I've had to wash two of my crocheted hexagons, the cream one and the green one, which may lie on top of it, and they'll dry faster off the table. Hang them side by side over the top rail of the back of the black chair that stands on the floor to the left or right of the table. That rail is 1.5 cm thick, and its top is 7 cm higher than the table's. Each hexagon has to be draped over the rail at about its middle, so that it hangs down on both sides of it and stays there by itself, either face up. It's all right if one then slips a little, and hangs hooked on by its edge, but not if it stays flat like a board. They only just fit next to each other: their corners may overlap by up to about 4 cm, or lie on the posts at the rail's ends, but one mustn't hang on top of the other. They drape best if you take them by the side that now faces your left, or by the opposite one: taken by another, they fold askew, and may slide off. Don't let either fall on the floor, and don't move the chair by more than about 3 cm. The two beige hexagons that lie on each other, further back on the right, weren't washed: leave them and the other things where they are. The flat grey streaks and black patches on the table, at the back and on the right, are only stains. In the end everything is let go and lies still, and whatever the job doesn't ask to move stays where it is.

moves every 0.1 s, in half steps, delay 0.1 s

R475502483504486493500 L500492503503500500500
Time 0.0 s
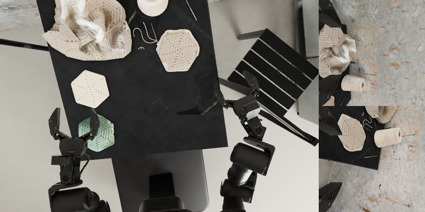C601 R570765235468557576592499540108e583759112 L432733214502525597600499498108e438765087

R448506468509474484500 L498482506
R461510472505480488500 L499486504
R461512469505480488500 L498470509507500501500e472496508
R448508466509474484500 L497454513511500502500e464494511
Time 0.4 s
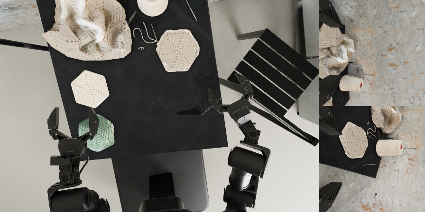C601 R563765230462556574585490551108e587758106 L433730215503523597600499497108e437765090

R461512472505480488500e539484470 L488468511507498504500
R461510472503480487500e545480475 L494458510509498502500
R451508465507474482500 L495440515514498502500
R460508473505480488500 L498452511511500502500e471494515
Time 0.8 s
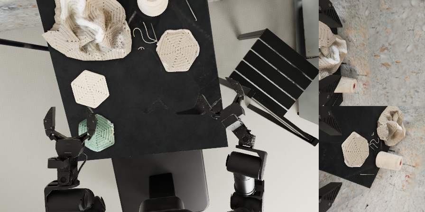C601 R554766225456556570574479564108e594755101 L431721217502516599600500498108e432764093

R462510470505480488500 L498452509510500501500e464492517
R449506464509474484500 L488440511513498503500
R461510472505480488500 L493454508511500502500
R461510472505480488500 L496462507509500502500
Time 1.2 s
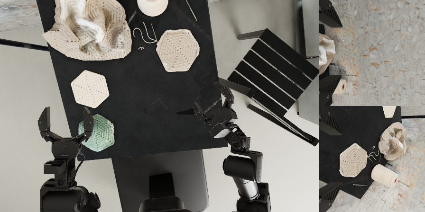C601 R546767219451557566562470572108e599752097 L431711219502509600600501498108e428763097

R448508466509474484500 L496454507510500501500
R460508473505480488500 L496464505507500501500e473490513
R461508472505480488500 L497478503504498501500e469490502
R448508466509472484500 L492482503504498501500
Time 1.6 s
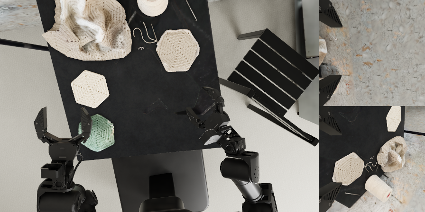C601 R537768214447559561548462579108e604749097 L432704220502503600600502497108e425762100

R458508472505480488500 L499486502
R461508472505480488500 L499494502
R448506466509472484500 Le480494493
R458504472506480490500 Le475492489
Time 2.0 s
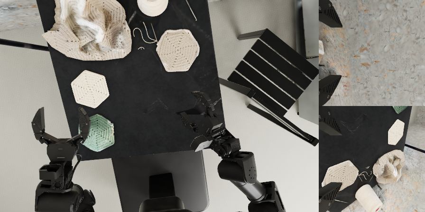C601 R528770208443562555529453583108e610745100 L431701220502500600600502498108e423761101

R458504472506480490500 L494504500
R447504467509472484500 L497504500
R457504473505478488500
R457502473506478490500
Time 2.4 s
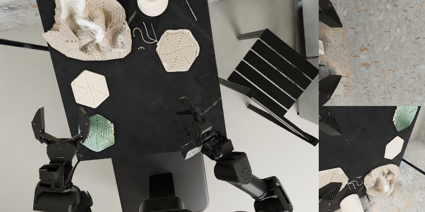C601 R518771201441565548510447584108e614742106 L431701221502501600600502498108e420760100

R447504467510472485500 Le478492492
R457504473506480490500 Le477492490
R455504472506480490500
R448506466507472485500
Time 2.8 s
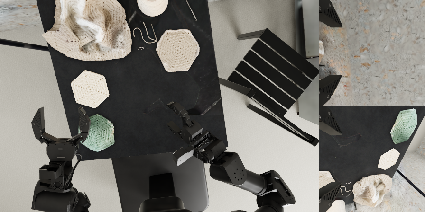C601 R510772196439567542493443582108e615741113 L430701221501501600600503499108e418759099

R457502473506478490500
R457502476506480490500
R445506466507472485500
R454502474506478490500 Le482492493
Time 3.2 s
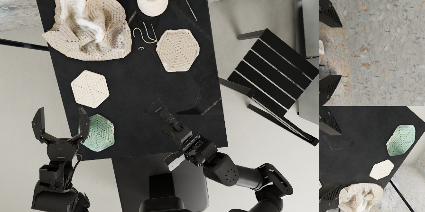C601 R501773190439571535474441576108e612742120 L431701221502501600600502498108e417759099

R457502476508480491500 Le482492493
R447506467508474488500
R455502472505478491500
R453500475505478491500
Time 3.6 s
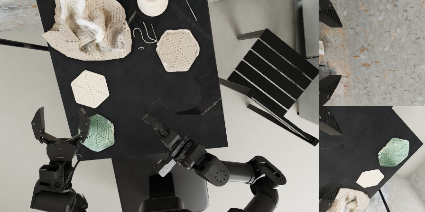C601 R491774183440575528457440567108e607745128 L430701221501501600600502499108e416758098

R445504469506474487500
R454502474506480490500
R454502474508478491500
R445506466508472488500
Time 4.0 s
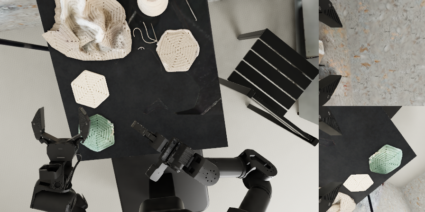C601 R482775178442579522442442557108e599747134 L430701221502501600600502498108e415758098

R456502475505478491500 Le485494495
R454502476506478490500 Le484492494
R445506469509474487500
R453502472507478492500
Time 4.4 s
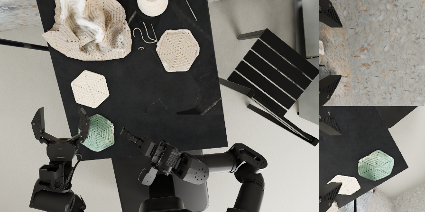C601 R473776171446583515428445543108e590749141 L430701221501501600600502499108e414757097

R456502475505480491500
R456504475505478488500
R454500474506478490500
R475500486505488494500
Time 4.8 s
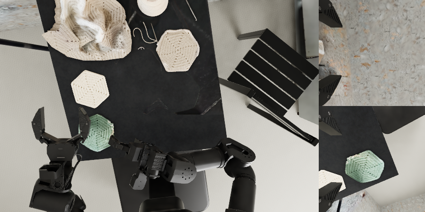C601 R464777166449586511420449531108e581749147 L431701221502501600600502498108e414757097

R478500489504490495500
R479504487502488494500 Le485494495
R476502488503490497500e479486527 Le485492495
R482502490503492497500e484484528
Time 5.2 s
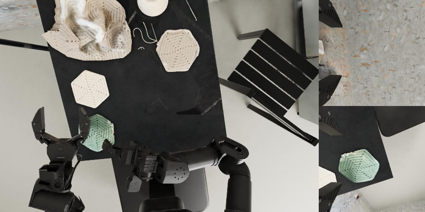C601 R459777163452587508415452522108e574749150 L431701220502500600600502498108e412757097

R485500493504492495500
R487500494503494497500
R488502492503494497500
R488502492501494496500e486484522
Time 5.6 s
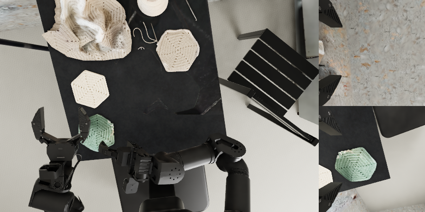C601 R456778161454588508413453516108e571746154 L430701221502501600600502498108e412757096

R488500492500494497500e488480526
R493498499
Le490494496
Le490494496
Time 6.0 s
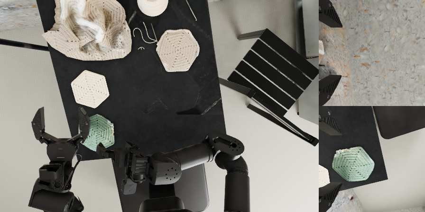C601 R454778160455589506412455514108e569744157 L430701221502501600600502498108e412757096

hold
hold
hold
R499524507501494496477
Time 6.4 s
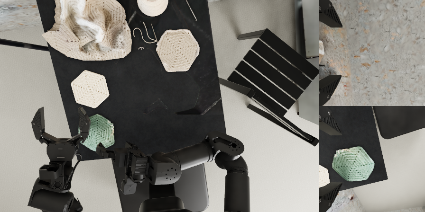C601 R454778160455589506412455514108e569744158 L430701221501501600600502499108e411756096

R497546513501488493477
R498556517501488490460
R498554517499488489469
R499532510501492493481e491484516
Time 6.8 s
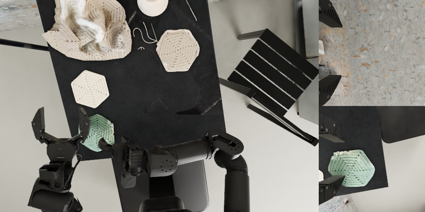C601 R454785162458591504409458508083e568742159 L430701221502501600600502498108e410756096

R498526511501494496470
R499530510500492494475
R501534511501492493482
R499520507501494496493
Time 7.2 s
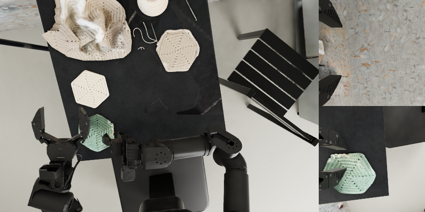C601 R453793164463593501407463502045e566740162 L430701221502501600600502498108e410756096

R499516502
R499516502
R501516498
R501514498
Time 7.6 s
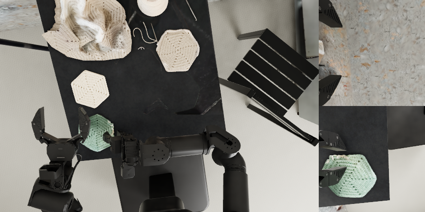C601 R453796164464593500407464500041e565739162 L430701221502501600600502498108e410756096

R501514498
R501510498
R501508498
R500508500e502492507
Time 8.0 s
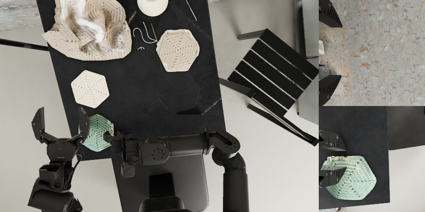C601 R453798164464593500407464500041e565740162 L430701221502501600600502498108e410756096

R501506498500500500481e502492507
R504506501501500498481
R504508501500500500471
R503508500500500500480
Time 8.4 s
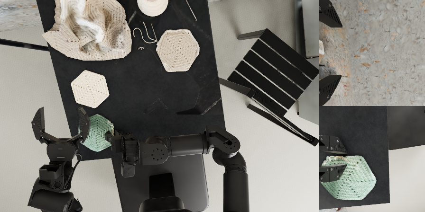C601 R453799164464593500407464500028e565739163 L430701221502501600600502498108e410756096

R503506500498500499481
R501504498498500499489
R503504500501500498490
R504504498501500498490
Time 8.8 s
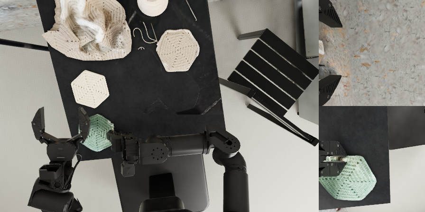C601 R453799164464593500407464500011e565739163 L430701221502501600600502498108e410756096

R504504498
R504504498
R504502498
R504502498
hold
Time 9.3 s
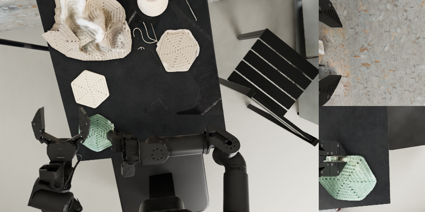C601 R453799164464593500407464500011e565739163 L430701221502501600600502498108e410756096

hold
hold
R497486500500500516491
R494472500499500531491
R492460503500500537491
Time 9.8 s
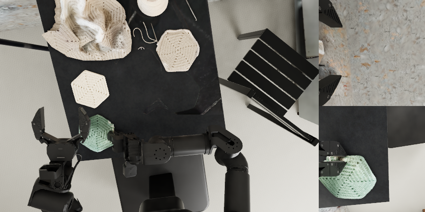C601 R453798164457591500409457500010e569739162 L430701221502501600600502498108e410756096

R490454502500500537491
R490454502500500537491
R490454502501500538491
R492454503501500538491
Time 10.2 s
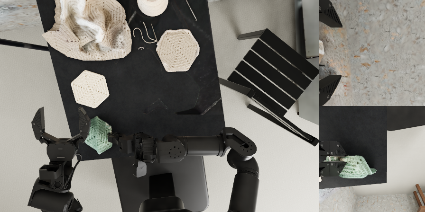C601 R451791164435576500424435500010e581740158 L430701221502501600600502498108e410756096

R492454503500500537491
R490450505501502535491
R490446502501502535491
R490438499501500538491
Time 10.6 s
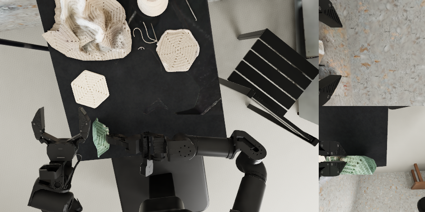C601 R449782164418557500443418500010e589740154 L430701221502501600600502498108e410756096

R490434502501500538491
R490428505500500537491
R492422503500500537491
R495406506501500538491
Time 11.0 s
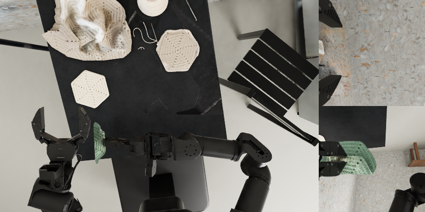C601 R448769164406533500467406501010e594741151 L430701221502501600600502498108e410756096

R497392503503500537491
R497426503502500523491
R499470502501500508491
R499488502
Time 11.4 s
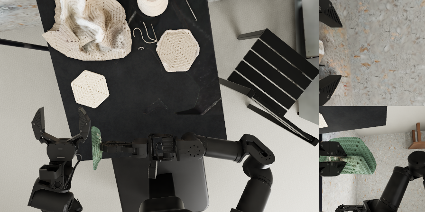C601 R447755164401515500485401500010e596740150 L430701221502501600600502498108e410756096

R497488503
R497486503
R497486503
R497490500
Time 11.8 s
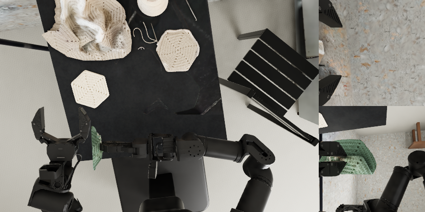C601 R447755164401515500485401500010e596740150 L430701221502501600600502498108e410756096

R497494500
R499496502
hold
hold
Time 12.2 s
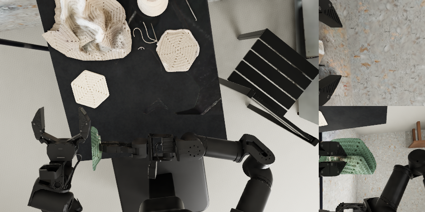C601 R447754164401514500486401500010e596740150 L430701221502501600600502498108e410756096

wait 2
R506498502500502500491
R512498508500506500491
R527496518500512500491
R540496524501518498491
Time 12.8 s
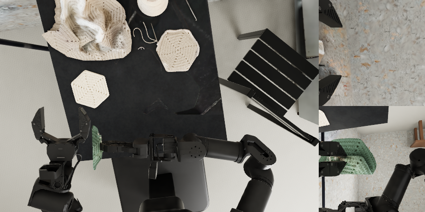C601 R449753166401513503487401500010e598740148 L430701221502501600600502498108e410756096

R553492533501524498491
R561492534500526500491
R547494525500518500491
R546494524498518499491
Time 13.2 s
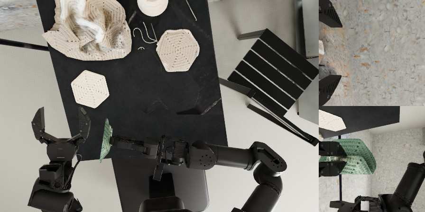C601 R458751172403513518487401501010e606738143 L430701221502501600600502498108e410756096

R555490534500526500491
R558492534500526500491
R559492533499524502491
R561490537500526500491
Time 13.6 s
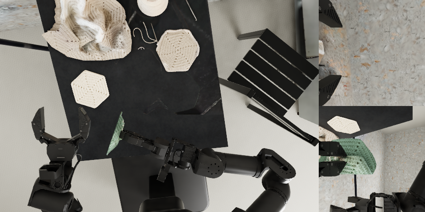C601 R470748180407513535488401504010e614734137 L430701221502501600600502498108e410756096

R559492533500526500491
R558492531500526500491
R561492534500526500491
R559490533500524500491
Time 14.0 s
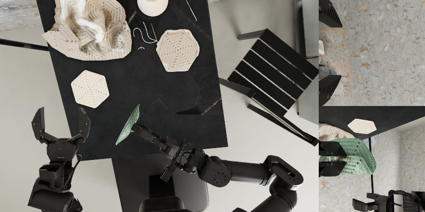C601 R482746188416512553489401506010e620731131 L430701221502501600600502498108e410756096

R558490534500526500491
R559490535500526500491e511496472
R558492531497524500491
R561492534498526499491
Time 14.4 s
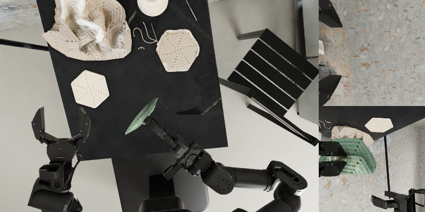C601 R494743196427512567491401507010e623729127 L430701221502501600600502498108e410756096

R561490534500526500491
R558492531500524500491
R560492528500524500491
R563492528500526500491
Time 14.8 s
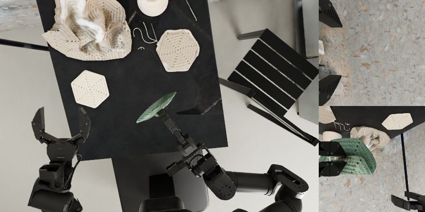C601 R506741203441511580493401509010e624728124 L430701221502501600600502498108e410756096

R560494525500524500491
R560492523499524502491
R566492525500526500491
R561492521500524500491
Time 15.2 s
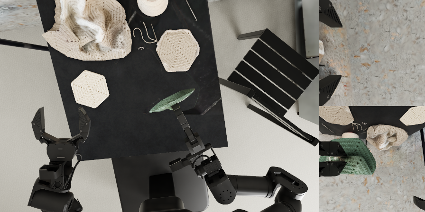C601 R520739209457511589494401509010e624729121 L430701221502501600600502498108e410756096

R561494518500524500491e496514478
R567494518502524501491e494514476
R565498516499522502491
R565496514500524500491
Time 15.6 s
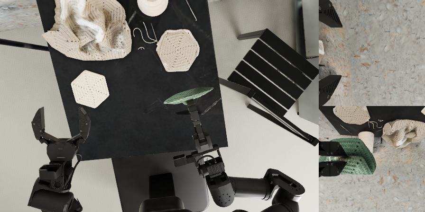C601 R533737213473510596496401510010e623732118 L430701221502501600600502498108e410756096

R569494512500524500491
R564500508499522502491
R566496507500522500491
R570498505500522500491
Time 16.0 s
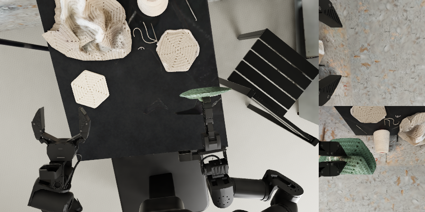C601 R547736215489510599499400510010e622733116 L430701221502501600600502498108e410756096

R568500503500520500491e496508468
R568500501501520498491e497508458
R576502497500522500491
R575502496500522500491
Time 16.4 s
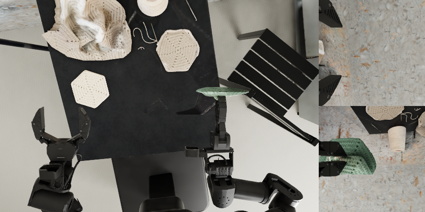C601 R561735216504509600500400509010e622734111 L430701221502501600600502498108e410756096

R572500493500520500491e497502463
R573502489500520500491e498502453
R578502486498520499491
R548500491500512500491
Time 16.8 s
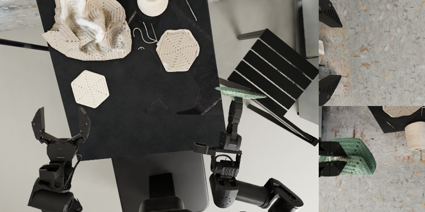C601 R576735215518509598502400509010e622734104 L430701221502501600600502498108e410756096

R543500490500510500491e494502461
R560502486500516500491e492502445
R578504480500520500491
R551504486501512498491
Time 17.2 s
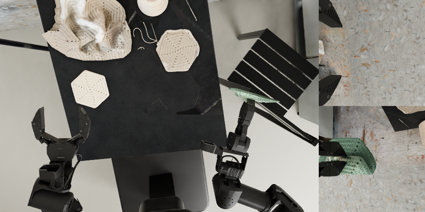C601 R587735212528508596503400508010e622733097 L430701221502501600600502498108e410756096

R549502486500512497491e490498457
R564502484498516499491e483504443
R578504480500520500491
R551502486500512500491
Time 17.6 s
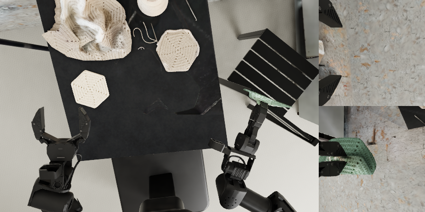C601 R599735210537508592503400507010e620732090 L430701221502501600600502498108e410756096

R549502486500512500491
R564500484500516500491e471508448
R575500480500518500491e463512439
R557502483501514498491
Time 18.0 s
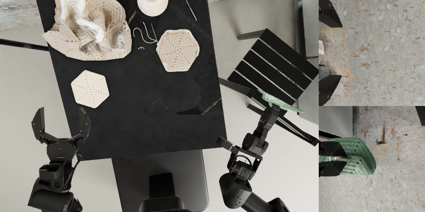C601 R610736207546508589504400507010e618732084 L430701221502501600600502498108e410756096

R550510485498512499491
R560522483497516500491
R557518483499516502491e472512471
R539538486495510503491e465516470
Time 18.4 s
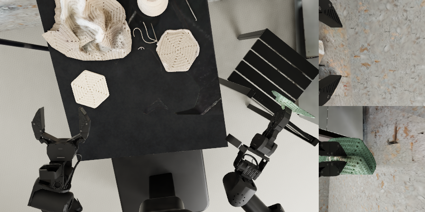C601 R621738204555508583505400507010e615732078 L430701221502501600600502498108e410756096

R527556487493508505491
R520556489492506503491
R508548494493502505491
R500540497493500505491
